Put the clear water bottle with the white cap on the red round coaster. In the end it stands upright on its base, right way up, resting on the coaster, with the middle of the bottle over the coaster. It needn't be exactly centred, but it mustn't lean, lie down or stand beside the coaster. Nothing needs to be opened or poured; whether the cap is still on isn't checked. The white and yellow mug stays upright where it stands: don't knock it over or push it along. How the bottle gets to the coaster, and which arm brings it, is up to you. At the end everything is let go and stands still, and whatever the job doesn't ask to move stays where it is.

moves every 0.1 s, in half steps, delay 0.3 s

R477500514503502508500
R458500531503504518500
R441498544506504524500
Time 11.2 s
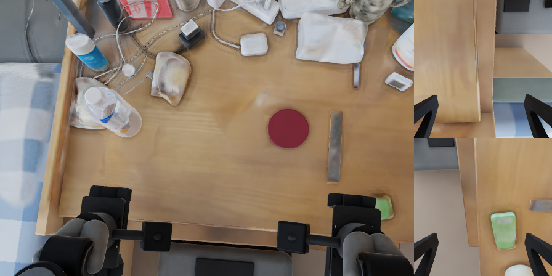C579 R540665236501600501509499600089e588578178 L447667239500600499492499400089e388579192

R441500542506506524500
R437502541506506524500e488522533
R456502529503504516500e490508525
R458498533505502516500
R447496542508504522500
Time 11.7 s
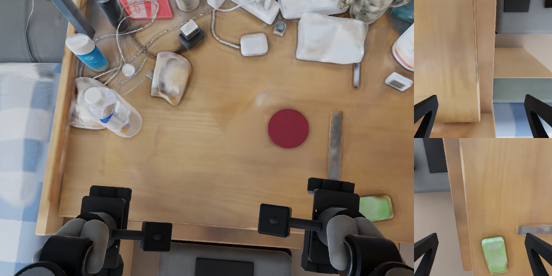C579 R526665244483598504514498599089e588584183 L447667239500600499492499400089e388579192

R435498549508506526500
R458502529503504518500
R456502529503504518500
R449498540505506520500e486526525
R435498547506506526500e480536529
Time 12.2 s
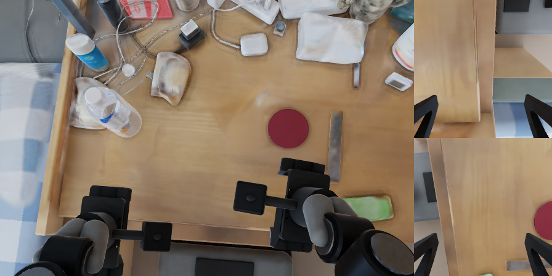C579 R513664251467594508516497599089e585590189 L447667239500600499492499400089e388579192

R456498529503504518500
R456498533505504518500
R449500540505506520500
R435496547506506526500
R454498529503504518500
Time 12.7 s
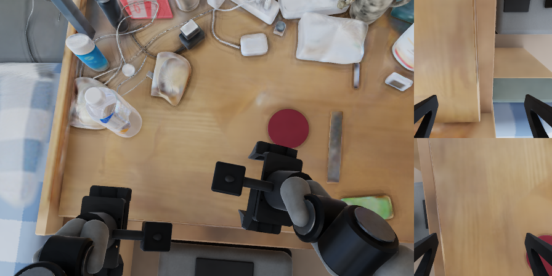C579 R501664259453587512520497598089e582598194 L447667239500600499492499400089e388579192

R458500531503504518500
R449498540506506522500
R437496547506508526500
R454498527503504518500
R456498531503504518500
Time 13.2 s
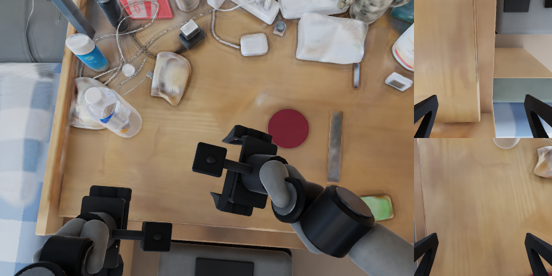C579 R488664268439577518524497597089e577608198 L447667239500600499492499400089e388579192

R451498542506506522500
R441496546506508524500
R454498529503504518500
R464496531505504514500
R472496532505506514500
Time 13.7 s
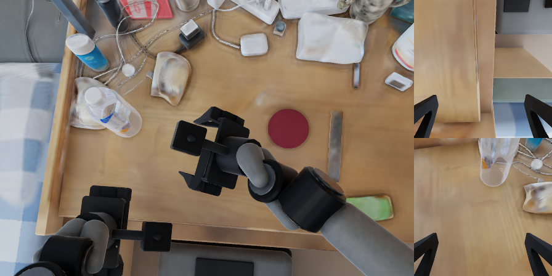C579 R474663275427564522528499596089e569617201 L447667239500600499492499400089e388579192

R474498528503506512500
R477500522503504510500
R483498521503504508500
R489498521502504506500
R493500519502504506500
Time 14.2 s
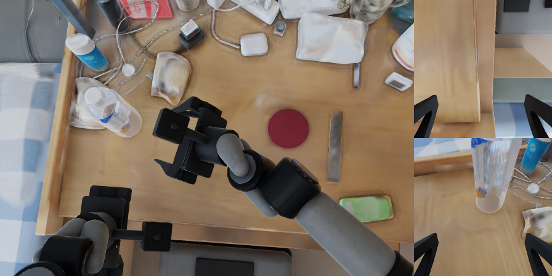C579 R465663280420556524529501596089e563624203 L447667239500600499492499400089e388579192

R495500516502504506500
R497500514
R497500516502504504500
R495498518504504504500
R501500514
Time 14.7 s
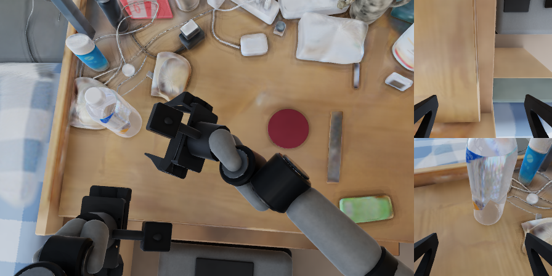C579 R462663282418552525530502595089e560626204 L447667239500600499492499400089e388579192

R505502510
R507500508
R507500508
R507500508
R507502508
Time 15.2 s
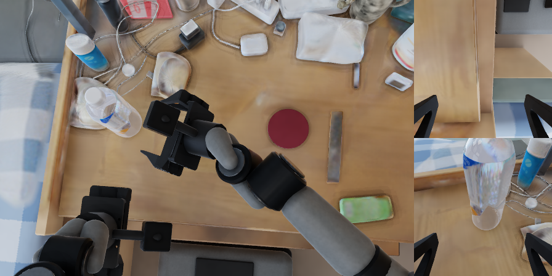C579 R461662283417550527531501595089e559627204 L447667239500600499492499400089e388579192

R505500508
R504502506
hold
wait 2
R477500510
R451500520
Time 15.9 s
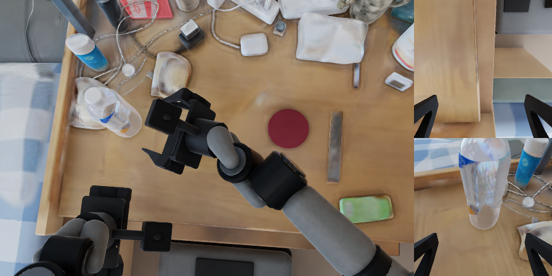C579 R461662284418550527532500595089e557627205 L447667239500600499492499400089e388579192

R429496521
R421492522
R441496512
R445500510
R445502516
R451502512
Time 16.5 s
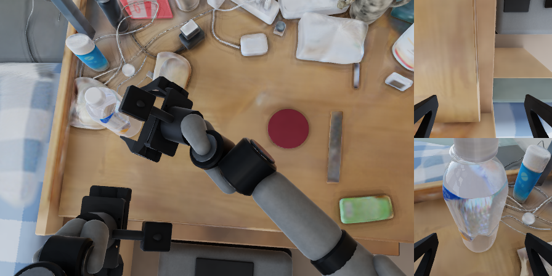C579 R448662290417549528533500595089e547628210 L447667239500600499492499400089e388579192

R460492505
R480496501500498500460
R492500499500498500460
R498500496500498500469
R498500496500498498487
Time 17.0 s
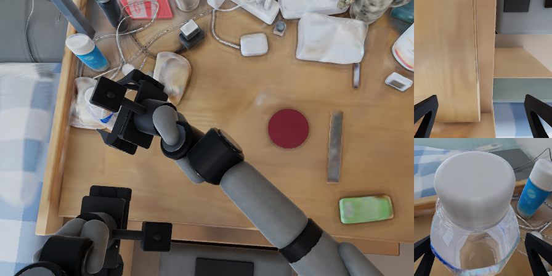C579 R440663293418549528533501594076e538627213 L447667239500600499492499400089e388579192

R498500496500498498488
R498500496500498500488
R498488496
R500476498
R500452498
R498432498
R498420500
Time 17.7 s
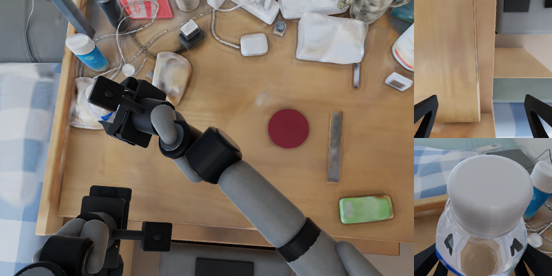C579 R440662293418550528533500595058e538626214 L447667239500600499492499400089e388579192

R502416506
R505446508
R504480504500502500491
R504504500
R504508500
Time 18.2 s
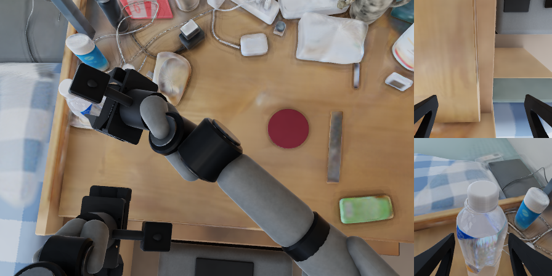C579 R439645292417549528531499595043e539623216 L447667239500600499492499400089e388579192

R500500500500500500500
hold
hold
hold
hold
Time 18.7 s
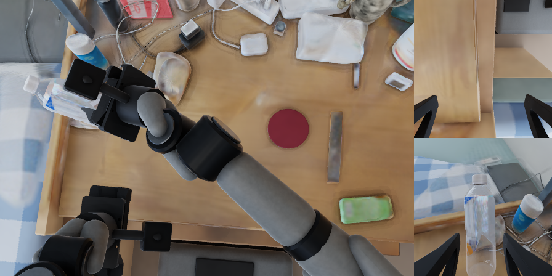C579 R439644292417549528531499595044e540622216 L447667239500600499492499400089e388579192

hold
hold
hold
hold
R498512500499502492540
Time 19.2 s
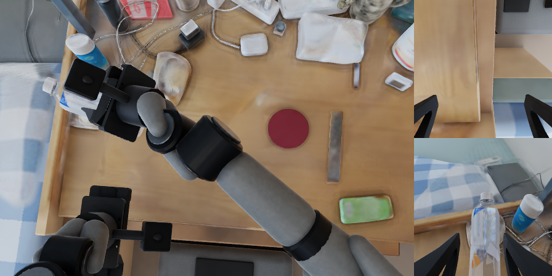C579 R439644292417549528531499595044e539621216 L447667239500600499492499400089e388579192

R496524500499504484540
R488540501498508470533
R482544499499508464513
R478542500501508462505
R480542501501508464500
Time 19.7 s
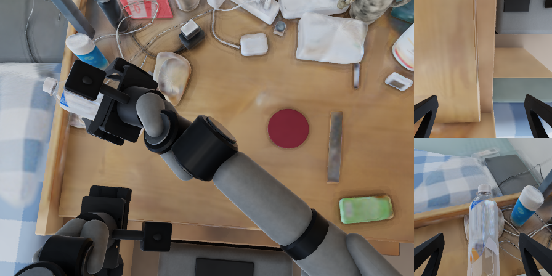C579 R439650293424558530535497594085e536620218 L447667239500600499492499400089e388579192

R480544501501508462500
R480544501499508462500
R476540502499508462500
R476536506501508464500
R471540508502504476500
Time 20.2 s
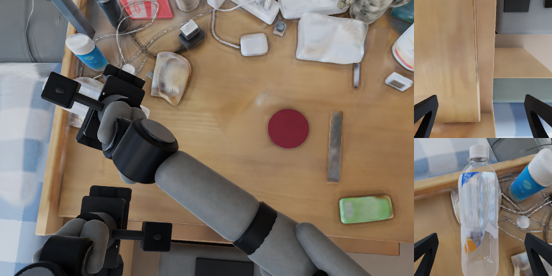C579 R436665294454582535540485590088e519612221 L447667239500600499492499400089e388579192

R467544510501502490500
R469542514
R473544512
R472530502
R465520488496494502500
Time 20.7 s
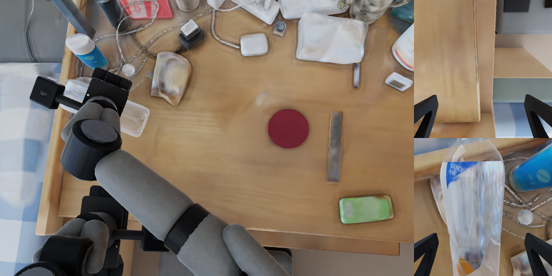C579 R433675298469587539542476588088e502606220 L447667239500600499492499400089e388579192

R473508492498496504500
R484504495
R490502495498498502460e498520494
R494502496498498500460e500516494
R493504492496498500468
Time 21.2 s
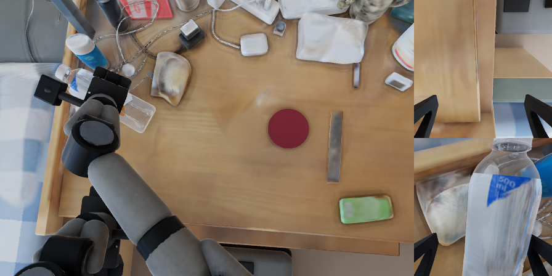C579 R430680300468587538541476588089e494606218 L447667239500600499492499400089e388579192

R495504492496500500487
R495504492496500502488
R498504494498500500488
R500504496500500500488
R502490498
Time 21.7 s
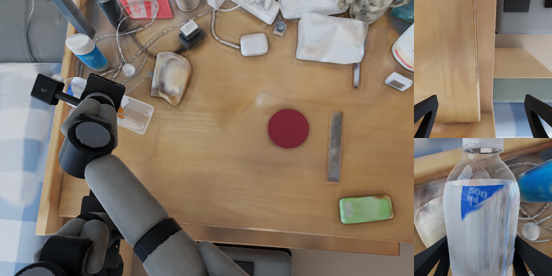C579 R429679300467587538541477588057e494608218 L447667239500600499492499400089e388579192

R504472500
R508440501507502510490
R515414507516506521490
R532404506524510526490
R548416499522512529490
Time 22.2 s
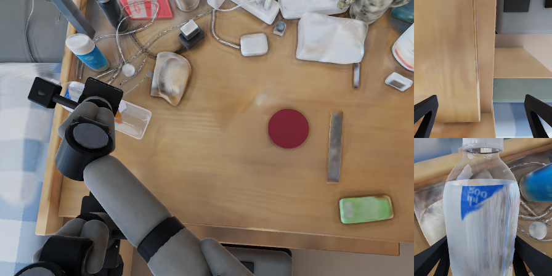C579 R428673297462585537542480588057e501613217 L447667239500600499492499400089e388579192

R535466491511506515490
R520498497
R504502500
R496492500
R494488500
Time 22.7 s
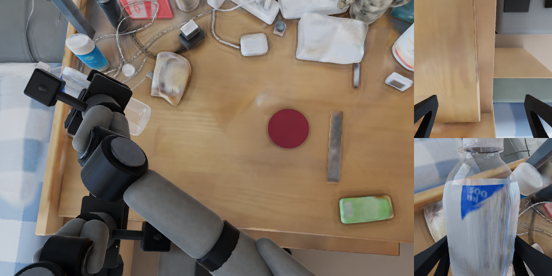C579 R434661297453574548551478583057e515625216 L447667239500600499492499400089e388579192

R494488500
R496488500
R496490502
R498494500
hold
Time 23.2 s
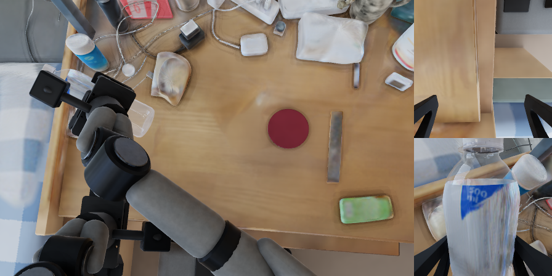C579 R434660297453574548551478583057e516626215 L447667239500600499492499400089e388579192

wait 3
R522492500505502508490
R544486501507504514490
R570490501509508517490
R586500502509508517490
R586498502509508517490
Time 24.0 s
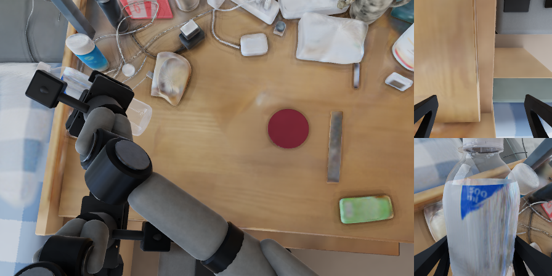C579 R436655296449569552551476582057e520628214 L447667239500600499492499400089e388579192

R582498500509508519490
R580494500512508521490
R580494498511506519490
R554508498505504510490
R552508496505504512490
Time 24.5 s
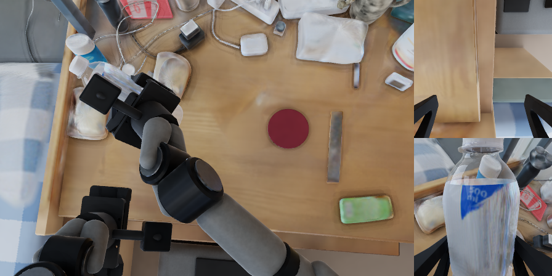C579 R454651297441554561560479577057e534639205 L447667239500600499492499400089e388579192

R560500494509504517490
R582500494512506521490
R558518494503504510490
R549518488503502512490
R555502488509502517490
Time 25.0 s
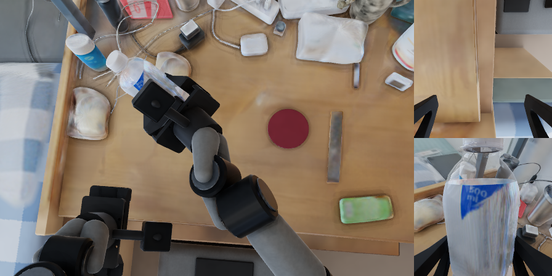C579 R471650296439539569568482571057e544647192 L447667239500600499492499400089e388579192

R582504492513506519490
R551524490503504510490e527510460
R543518487503500512490e523508462
R557500490511502517490
R584502492513506519490
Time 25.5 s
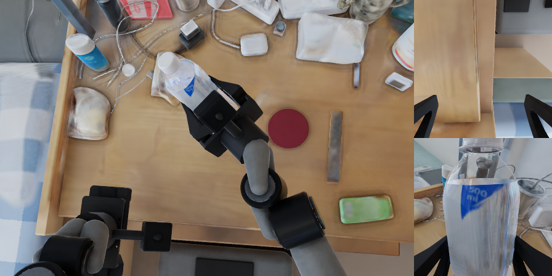C579 R484651294436527572572487568057e550652180 L447667239500600499492499400089e388579192

R577522484507506518490
R569516483509504519490
R571508487511504519490
R573510489511504519490
R573514487509504519490
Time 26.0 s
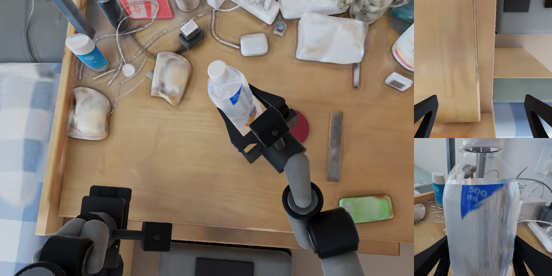C579 R500650293437509577577492563057e552655171 L447667239500600499492499400089e388579192

R573516487509504517490
R565528487507504516490
R555536490507502514490
R546536493505502510490
R528522496
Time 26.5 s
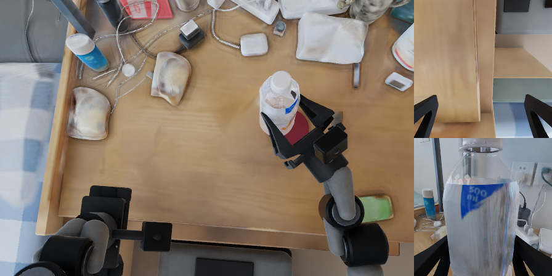C579 R518651291441491580580498560057e551657163 L447667239500600499492499400089e388579192

R512522495
R504522498
R504526498
R504528498
R502518498
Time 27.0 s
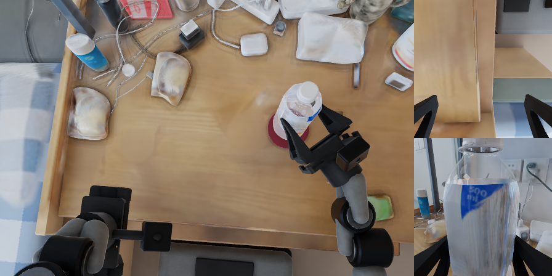C579 R524659290442487581581501558057e550658161 L447667239500600499492499400089e388579192

R502514498
R500510498
R500508498
R498510498
R498514498
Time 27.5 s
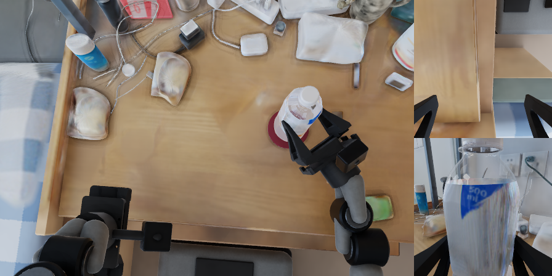C579 R525662290443487581581502558057e549658162 L447667239500600499492499400089e388579192

R498512498
R498506498
R498504498
R496504498
R496504498
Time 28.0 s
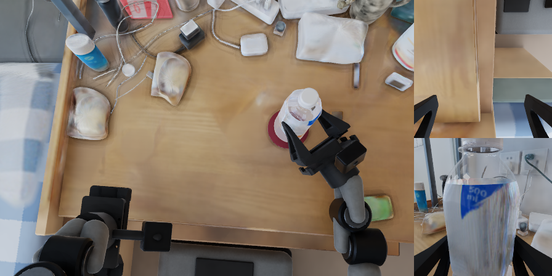C579 R525664290443487581582501558057e548658162 L447667239500600499492499400089e388579192

R498504498
R498504498
R498504498
hold
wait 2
R500502498500500500533
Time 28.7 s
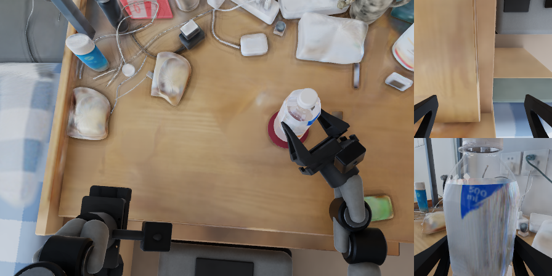C579 R525664290442487580581500558057e548658162 L447667239500600499492499400089e388579192

R500502498500500500533
R500502500500500500526
R500500500500500500507
R509496487
R516492477
R533488456
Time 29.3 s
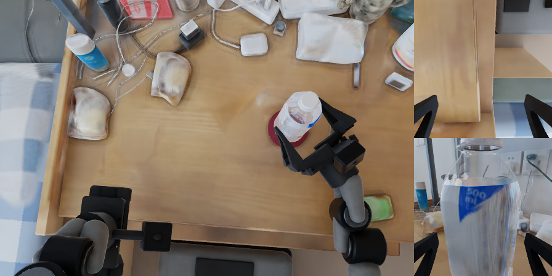C579 R525665290442487580581500559088e549658161 L447667239500600499492499400089e388579192

R546486445
R531496460
R524482464
R527454460
R530424464
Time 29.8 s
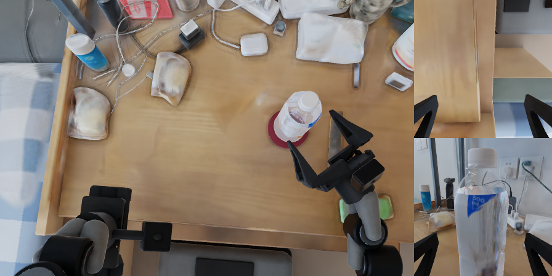C579 R532661281442486580581499558088e551658154 L447667239500600499492499400089e388579192

R514424477
R503454490
R506486498
R508510499
R506506500
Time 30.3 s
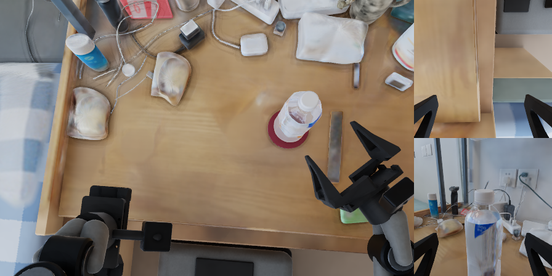C579 R535645275441485579580499560088e555656147 L447667239500600499492499400089e388579192

R504504500
hold
hold
hold
hold
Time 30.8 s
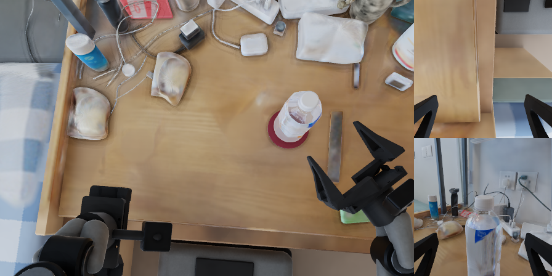C579 R535647275441486580581500559088e556656146 L447667239500600499492499400089e388579192

hold
L483512513
L464524527
L445534538
L440540536
L444538536500498500500
L445538538e502502502
L443538540502498502500e502504506
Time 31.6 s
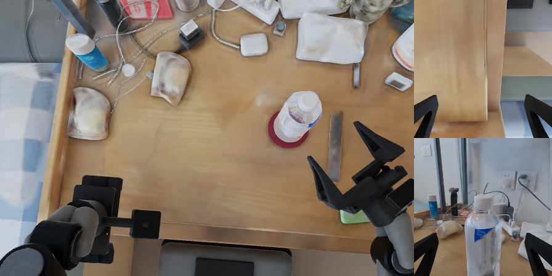C579 R536647275441487580581500559088e556656146 L438673247500600498492498400089e388579191

L448534536
L463532541
L459540541
L462540533
L476542536
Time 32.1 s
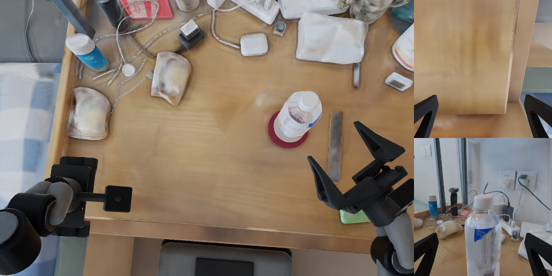C579 R536647275441487580581500559088e556656146 L426680255499600499493499400089e388582192

L489544539
L496536526
L506522522
L504512530
L504504528
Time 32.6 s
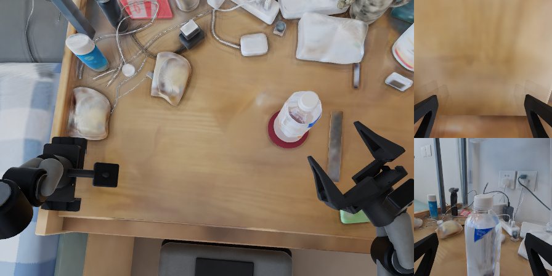C579 R536647275441487580581500559088e556656146 L419689265499600500494500400089e389588197

L505504520
L505506518
L503504518
L505502514
L503502510
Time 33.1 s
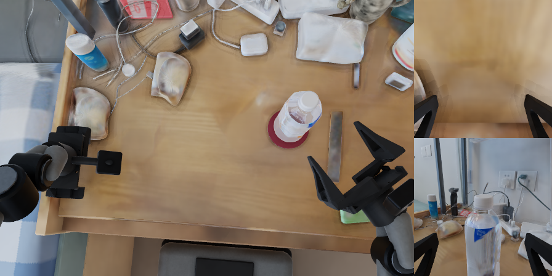C579 R536647275441487580581500559088e556656146 L419690271499600500494500400089e391592200

L501502512
L501502512
L501502508
L503502508
L501502510
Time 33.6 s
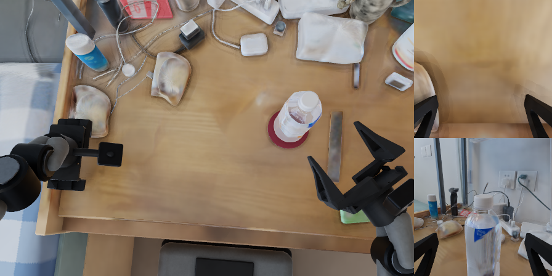C579 R536647275441487580581500559089e556656146 L420690274499600500494500400089e393593202

L503502508
L502502502
hold
hold
hold
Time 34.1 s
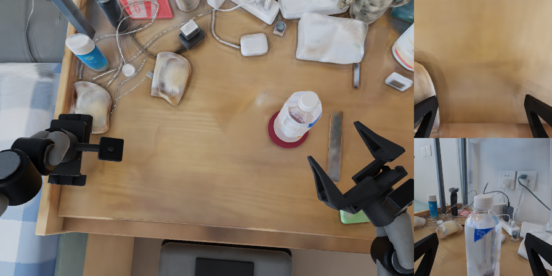C579 R536647275441487580581500559089e556656146 L420690276500600500493500400089e393594203

L499498490
L499492480
L498472470
L497456464
L498434476
L499420486
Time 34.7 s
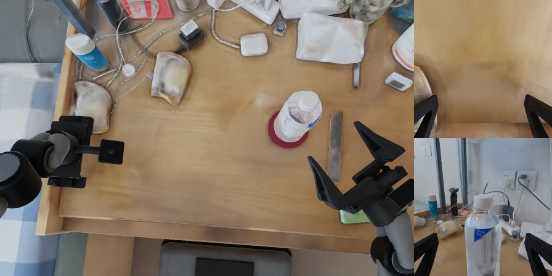C579 R536647275441487580581500559089e556656146 L421689272500600498492498400089e392591201

L503414484
L502416478
L499450484
L496478494
L498496494
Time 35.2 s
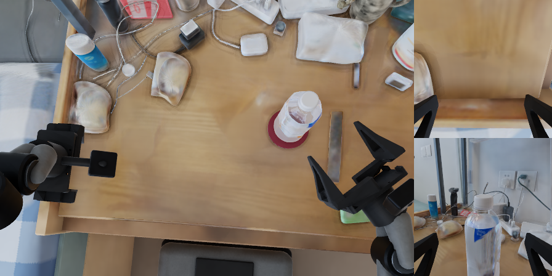C579 R536647275441487580581500559089e556656146 L423672266500600500492500400089e389582195

L499500492
L500500494
L500500494
L500500496
hold
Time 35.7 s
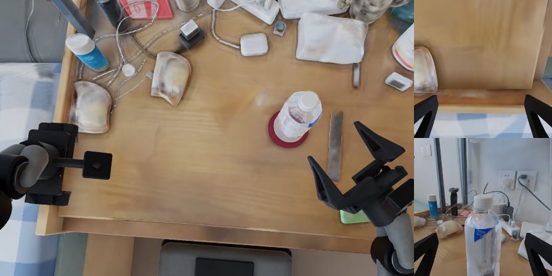C579 R536647275441487580581500559089e556656146 L422669266499600501492500400089e388578194

hold
hold
hold
hold
hold
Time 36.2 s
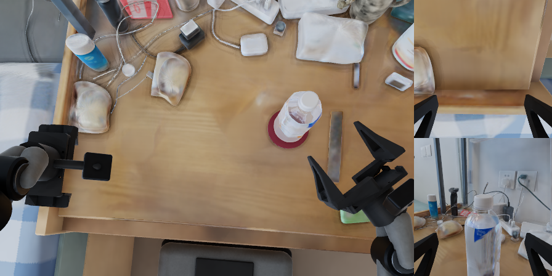C579 R536647275441487580581500559089e556656146 L422669266499600500493500400089e388578193

hold
hold
hold
hold
hold
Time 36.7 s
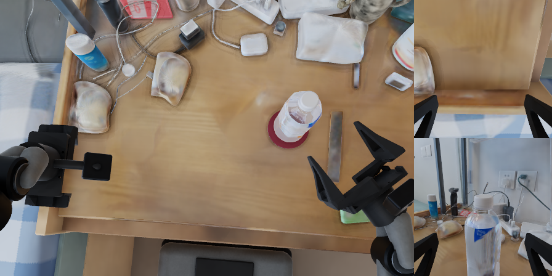C579 R536647275441487580581500559089e556656146 L422669266499600500493500400089e388578193

hold
hold
hold
hold
hold
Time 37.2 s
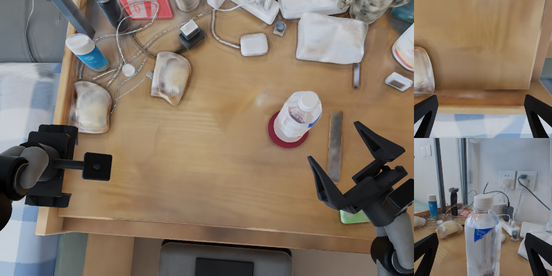C579 R536647275441487580581500559089e556656146 L422669266499600500493500400089e388578193

done
